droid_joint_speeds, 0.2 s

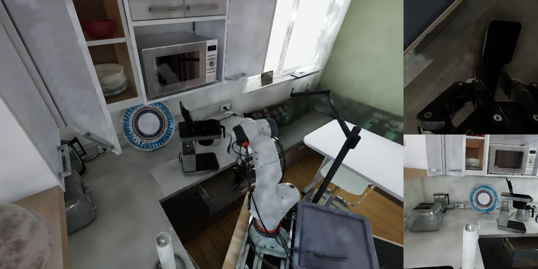R joints -40 32 -16 -134 69 158 -47, 249 -409 49, 23 3 -97, 93 30 22, 33. Camera 72 612 1208, 35 -72 -60, -90 -44 0

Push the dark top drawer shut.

[0.07, -0.29, -0.14, -0.20, -0.25, -0.05, 0.25, 0.63]
